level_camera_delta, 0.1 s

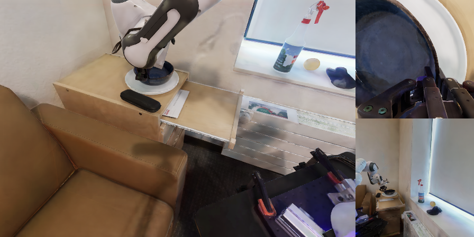R -113 413 665, 7 95 32, -20 32 -92, 6. Camera 470, 4 70 72, 100 -6 0

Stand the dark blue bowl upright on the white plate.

R497503503498498500494
